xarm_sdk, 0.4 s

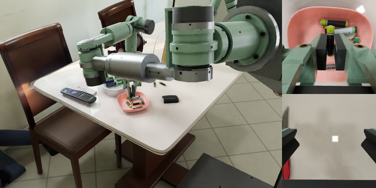R 401 -445 116, 26 1 -96, 1 -100 -1, 75. L 458 80 51, 1 0 -100, -56 -83 0, 9. Camera -232 934 777, 50 -67 -55, -80 -60 0
right.set_servo_cartesian([400.8, -445.1, 116.3, -179.6, -15.3, 0.2])
right.set_gripper_position(850)
left.set_servo_cartesian([457.6, 79.5, 50.5, -179.9, -0.5, -34.0])
left.set_gripper_position(101)

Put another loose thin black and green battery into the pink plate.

right.set_servo_cartesian([400.8, -445.1, 116.3, -179.5, -15.4, 0.1])
left.set_servo_cartesian([462.6, 95.6, 30.1, -180.1, -0.3, -33.0])
left.set_gripper_position(0)
